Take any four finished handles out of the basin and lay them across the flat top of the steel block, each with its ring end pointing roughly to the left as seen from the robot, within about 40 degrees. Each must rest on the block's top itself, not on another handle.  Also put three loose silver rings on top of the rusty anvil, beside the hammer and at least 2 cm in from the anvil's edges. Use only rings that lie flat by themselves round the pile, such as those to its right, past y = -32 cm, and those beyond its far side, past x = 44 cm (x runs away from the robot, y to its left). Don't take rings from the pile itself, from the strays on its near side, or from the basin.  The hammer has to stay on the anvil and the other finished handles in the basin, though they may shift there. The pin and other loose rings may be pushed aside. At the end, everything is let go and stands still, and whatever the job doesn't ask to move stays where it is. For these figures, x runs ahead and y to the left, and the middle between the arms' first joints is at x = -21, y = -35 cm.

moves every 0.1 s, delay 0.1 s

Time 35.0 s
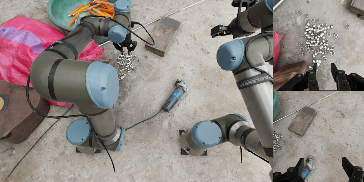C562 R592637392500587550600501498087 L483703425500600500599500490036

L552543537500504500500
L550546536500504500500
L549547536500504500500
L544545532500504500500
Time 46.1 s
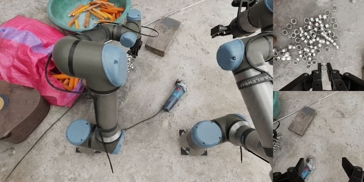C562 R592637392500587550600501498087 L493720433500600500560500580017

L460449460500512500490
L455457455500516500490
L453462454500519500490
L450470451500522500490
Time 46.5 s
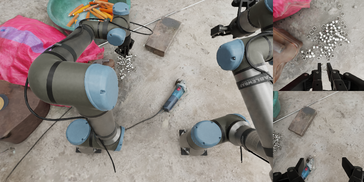C562 R592637392500587550600501498087 L478701418500600500574500567017

L448475450500521500490
L446480448500521500490
L446482449500521500490
L446485448500522500490
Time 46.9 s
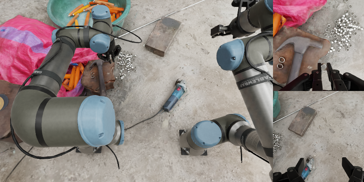C562 R592637392500587550600501498087 L458692399500600500589500545017

L446488448500522500490
L450506452500518500490
L455523457500514500490
L473536474500508500490
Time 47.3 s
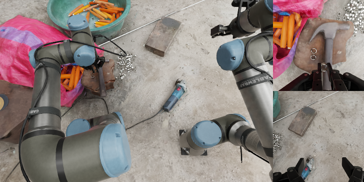C562 R592637392500587550600501498087 L439691380500600500598500521017

L488538489500504500490
L499527499
L500515500
L500504500
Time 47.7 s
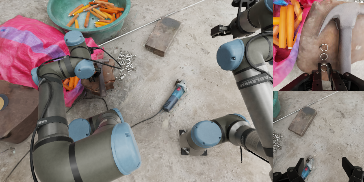C562 R592637392500587550600501498087 L434702375500600500599500515017

L500502500
hold
hold
hold
L500500500500500500514
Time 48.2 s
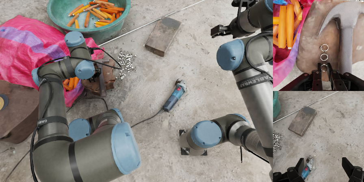C562 R592637392500587550600501498087 L434703375500600500599500515017

L500500500500500500513
L499489504500500500514
L497478507500500500507
L490466526
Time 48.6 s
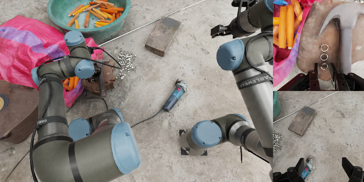C562 R592637392500587550600501498087 L434701376500600500599500515030

L484463542501500501500
L477464558
L476468561502499501500
L474475564502498500506
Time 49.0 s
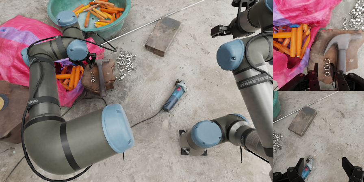C562 R592637392500587550600501498087 L428688392499600501599501516031

L473479566503498500506
L472484568503498501507
L472487568503498501500
L471491568503498501500
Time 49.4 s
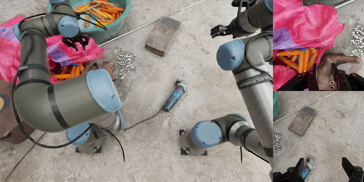C562 R592637392500587550600501498087 L417680416498600505598501518037

L471492569503498501500
L471495569503498501500
L471496569503498501500
L472503569504498501506
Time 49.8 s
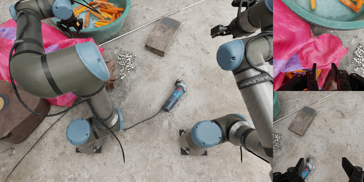C562 R592637392500587550600501498087 L406677441497600508598501521038

L472508570504498501506
L474518568503498501508
L474522567503498501500
L476530564503498501500
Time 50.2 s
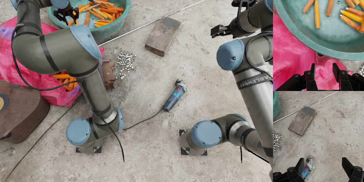C562 R592637392500587550600501498087 L396681467495599513597502523045

L478534563
L480541560502499500500
L481544558
L483549554502499500500
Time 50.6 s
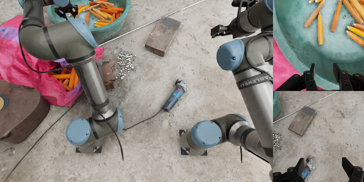C562 R592637392500587550600501498087 L387694489494599515597502525046

L484552553502499501500
L486556549
L486557548502499501500
L489552540
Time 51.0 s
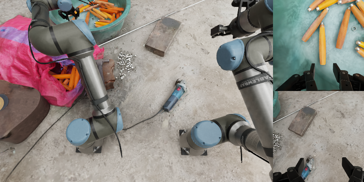C562 R592637392500587550600501498087 L380712508493598518596502526046

L491546534501499500500
L496530521
L498519512
L501507504
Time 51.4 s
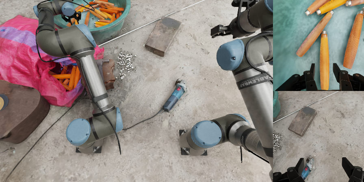C562 R592637392500587550600501498087 L377727519492598519596502527046

L501504502
L502501501
L502501501
L502501501
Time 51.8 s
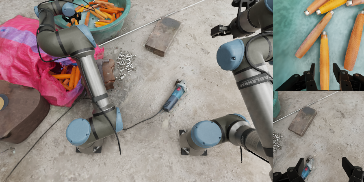C562 R592637392500587550600501498087 L377728520492598519596502527046

hold
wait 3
L500509500
L501518500
L501525499
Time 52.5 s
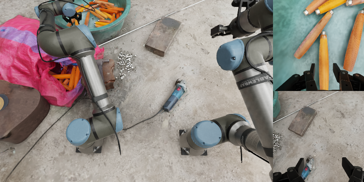C562 R592637392500587550600501498087 L377730520493598519596502527046

L502526499
L501520499
L501513500
L500506500500501500491
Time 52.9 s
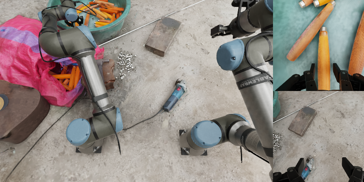C562 R592637392500587550600501498087 L378738520493598519596502527046

L500503500500501500491
L500500500501501500460
L500499499500500500463
L500498499500500500464
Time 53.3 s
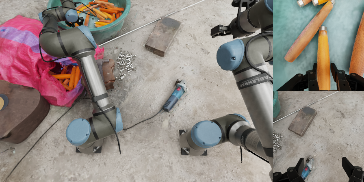C562 R592637392500587550600501498087 L378739520493598519596502526032

L499497500500500500472
L499498500500500500472
L499498500500500500472
L499498500
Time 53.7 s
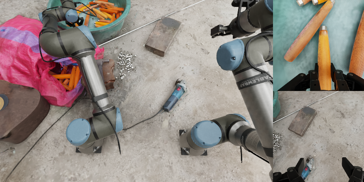C562 R592637392500587550600501498087 L378739520493598519596502526029

L499499500
L499499500
L499499500
hold
L501487500
L502476499
L510456496501497500490
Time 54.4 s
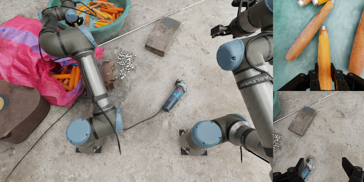C562 R592637392500587550600501498087 L378735520493598519596502526029

L519445493501495500490
L531436489500494500490
L538438487500494500490
L547444483500494500490
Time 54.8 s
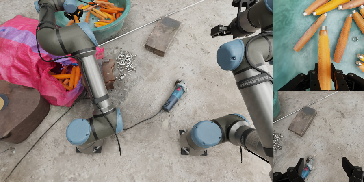C562 R592637392500587550600501498087 L385717517492598519595502532029

L552449481500494500490
L559458478500493500490
L563464476500492500490
L567473474500490500490
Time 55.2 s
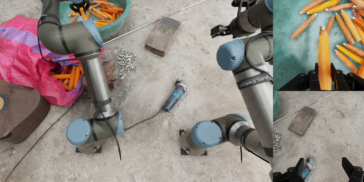C562 R592637392500587550600501498087 L404698510490598518592502540029

L568478474500489500490
L570486474500488499490
L571490473500488499490
L572495472500488499490
